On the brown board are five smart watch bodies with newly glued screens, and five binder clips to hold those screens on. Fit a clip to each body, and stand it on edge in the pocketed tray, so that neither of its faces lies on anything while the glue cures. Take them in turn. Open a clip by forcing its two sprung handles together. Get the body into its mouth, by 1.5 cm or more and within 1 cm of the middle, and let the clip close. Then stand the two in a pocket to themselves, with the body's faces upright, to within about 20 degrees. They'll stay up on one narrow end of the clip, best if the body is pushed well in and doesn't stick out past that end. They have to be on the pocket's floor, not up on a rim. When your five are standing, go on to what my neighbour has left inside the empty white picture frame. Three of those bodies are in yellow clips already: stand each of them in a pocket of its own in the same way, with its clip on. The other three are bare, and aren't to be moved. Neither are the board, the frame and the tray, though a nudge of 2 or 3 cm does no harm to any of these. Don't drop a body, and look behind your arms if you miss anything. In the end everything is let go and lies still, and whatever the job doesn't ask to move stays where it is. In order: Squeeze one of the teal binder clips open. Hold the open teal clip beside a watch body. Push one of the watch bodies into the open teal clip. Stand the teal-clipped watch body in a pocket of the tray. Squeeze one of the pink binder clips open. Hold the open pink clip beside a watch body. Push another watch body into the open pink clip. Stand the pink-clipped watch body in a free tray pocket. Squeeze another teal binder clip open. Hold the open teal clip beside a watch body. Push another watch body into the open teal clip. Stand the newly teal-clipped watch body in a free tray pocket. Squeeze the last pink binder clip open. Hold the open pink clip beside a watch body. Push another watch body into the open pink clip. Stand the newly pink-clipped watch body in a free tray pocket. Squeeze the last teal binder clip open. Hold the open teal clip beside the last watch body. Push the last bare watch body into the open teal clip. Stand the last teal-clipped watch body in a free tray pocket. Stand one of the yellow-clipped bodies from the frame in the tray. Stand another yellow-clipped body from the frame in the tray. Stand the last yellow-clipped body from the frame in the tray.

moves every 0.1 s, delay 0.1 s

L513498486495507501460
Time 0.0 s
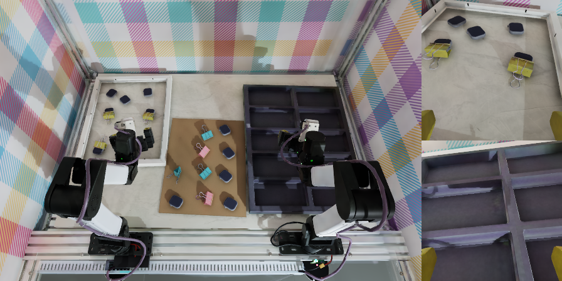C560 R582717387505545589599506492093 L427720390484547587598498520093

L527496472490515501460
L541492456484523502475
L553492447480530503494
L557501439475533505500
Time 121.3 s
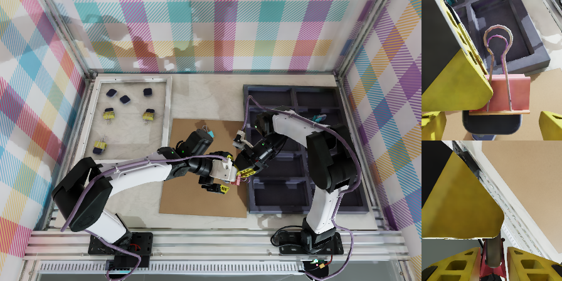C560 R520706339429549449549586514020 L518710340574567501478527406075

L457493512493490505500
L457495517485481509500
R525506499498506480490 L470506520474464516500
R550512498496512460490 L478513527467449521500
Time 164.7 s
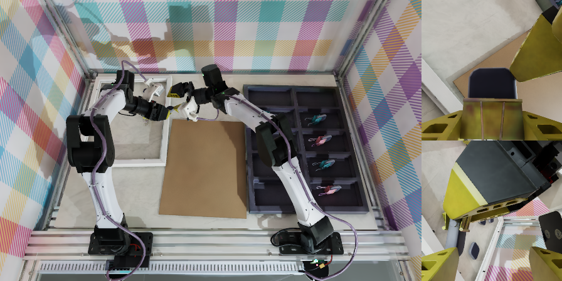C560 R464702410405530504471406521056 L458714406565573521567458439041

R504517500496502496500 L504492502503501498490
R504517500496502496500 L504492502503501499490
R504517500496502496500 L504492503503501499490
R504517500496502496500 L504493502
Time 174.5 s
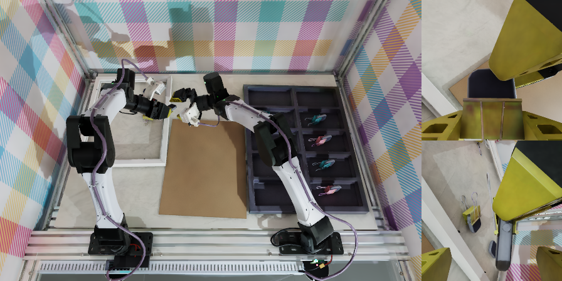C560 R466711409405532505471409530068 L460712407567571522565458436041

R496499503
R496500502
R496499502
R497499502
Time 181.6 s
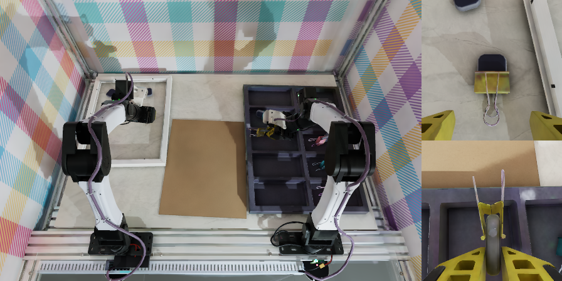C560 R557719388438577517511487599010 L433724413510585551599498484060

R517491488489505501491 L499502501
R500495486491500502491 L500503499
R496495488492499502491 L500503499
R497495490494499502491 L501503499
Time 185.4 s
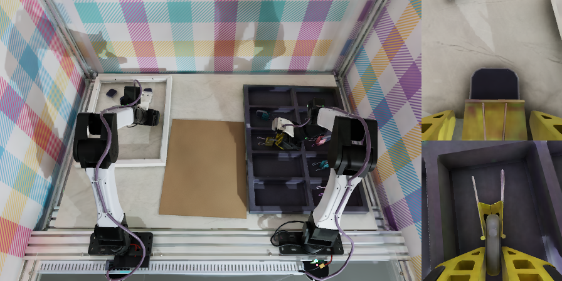C560 R564730384439578513517498598010 L434739420508585552599500484060

hold
R501501499499501500540 L501500500500501500490
R501501499499500500540 L501500500500501500490
R501501499499500500534 L501500499500501500488
R499503491495500500508 L501500499500501500492
R499503490495500500500 L501500499499500500490
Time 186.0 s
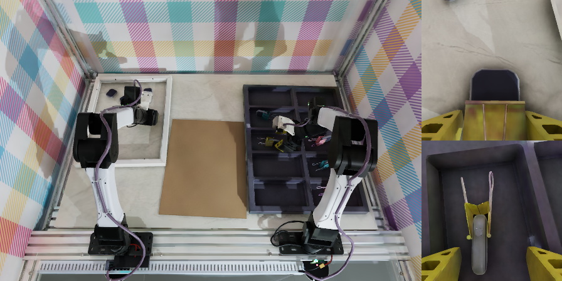C560 R564730387439577517518493598053 L434739420508585552599500484045

R499504488494500500500 L501500499499500500494
R502487487494500500500 L501500499499500500488
R506470487494500500500 L501500499499500500489
R496455486498497500511 L501484500501500500489
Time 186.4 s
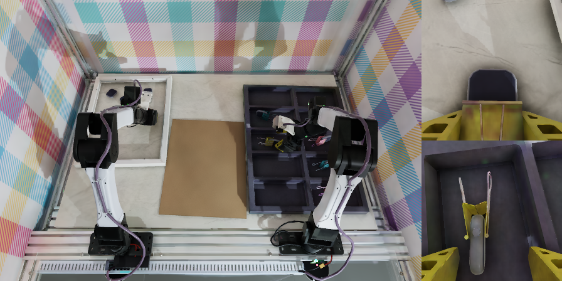C560 R564730386439577516518494598055 L434739420508585552599500483041

R486441491504494501511 L501468501503500500490
R459441499518487503505 L507451494499503497490
R434447504528481506500 L512434487496507495490
R415457504532477511500 L531431471491516488490
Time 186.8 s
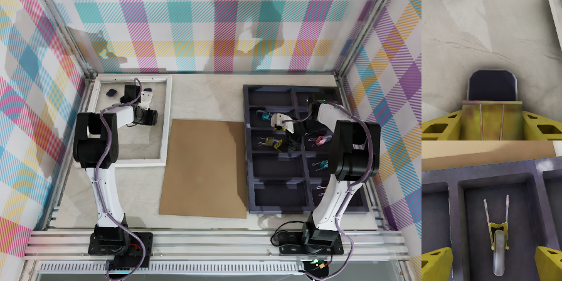C560 R558720382437577512510493599066 L435737419510587548598499482041

R412466506533476514500 L548436455488524482490
R415466513535477517500 L561452438483529476490
R415461518537477519500 L567466428479532472490
R413459518536476522500 L568468425479530469490
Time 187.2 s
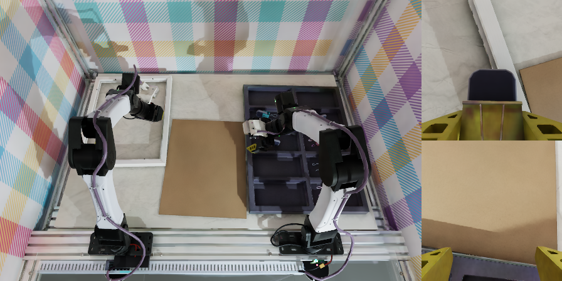C560 R530716379426567510484469594066 L448724409532589532591480464041

R411461517534475523500 L567463426480528467490
R415469517530477522500 L561461433483523468490
R419469519528479522500 L556459440486519469490
R433471519524486518500 L537465458491512477490
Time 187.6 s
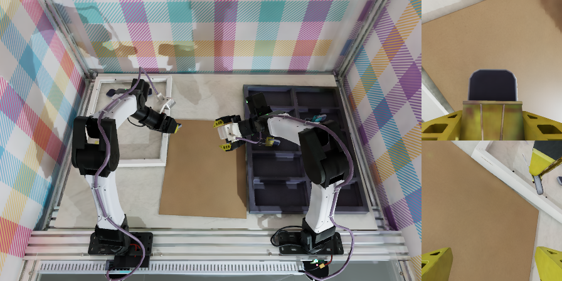C560 R503713380414552503469445578066 L467720390561580501569448450041

R444476518519492514500 L520471472495506484490
R465477516514497510500 L507477481497502490490
R480477516510500508500 L503480485498501494490
R490476516509501506500 L502481486498501495490
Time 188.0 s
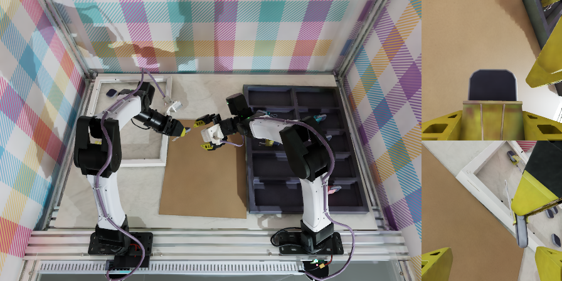C560 R488713380410544498467434567066 L474717384570571493558437449041

R493477516508502506500 L501482487499501496490
R494478515507501505500 L501483489499500496490
R494478515507501505500 L501488493
R495481513506501504500 L500494497
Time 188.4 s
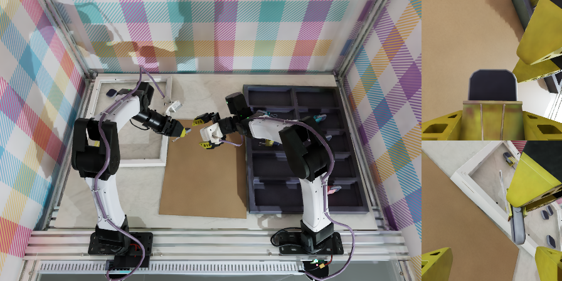C560 R487711382409542500468431565066 L475712381572568491556435449041

R497489508504501503500
R500496503 L498503500
L498503501
L498503501
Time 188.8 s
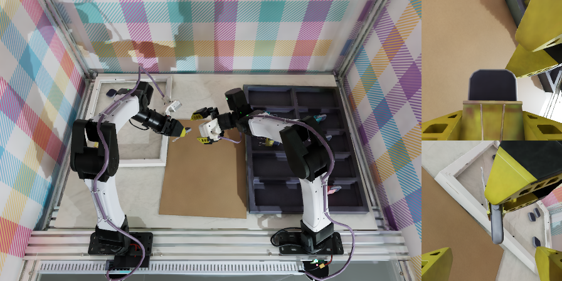C560 R486707384408539502471427562066 L475711380573568491555434449041

L499502501
L499502501
L500502501
L500502501
L500502501
L500502501
R496502499501499499500 L500502501
R491504499503498499500
R487505499504497499500
R484505501506497498500
R481506501505497498500
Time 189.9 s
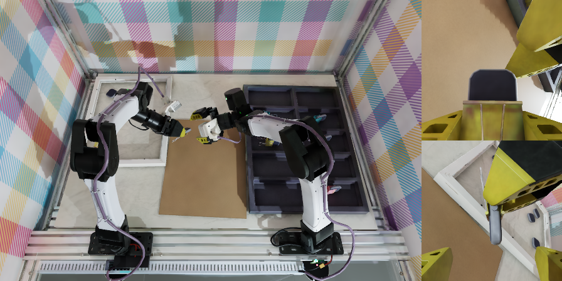C560 R485708384408539501470427561066 L475711380573568491555434449041

R481505501504499498500
R487506502503500498500
R492506502
R495505504
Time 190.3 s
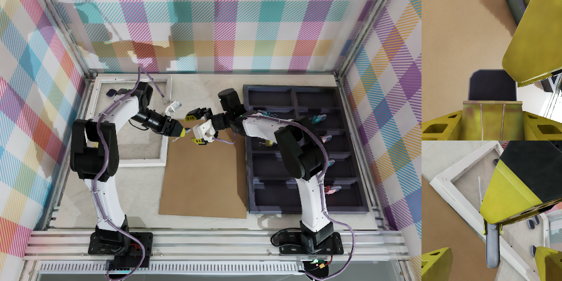C560 R480708383408539500468425558066 L475711380573568491555434449041

R496504505
R496504504
R496503504
R497503503
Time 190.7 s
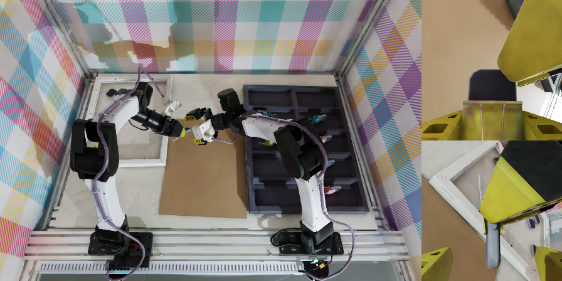C560 R480708384408539501468425558066 L475711380573568491555434449041

R497502502
hold
hold
hold
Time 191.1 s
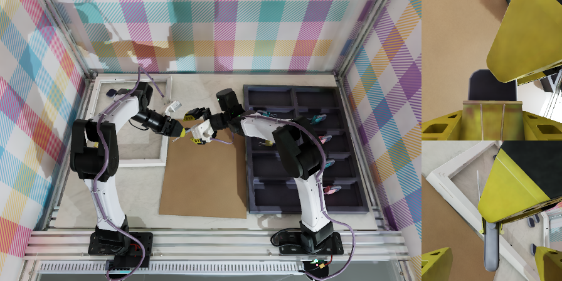C560 R479709385408540502468425557066 L475711380573568491555434449041

hold
R500500499500500500460
R500500499499500500460
R500500499499500500460
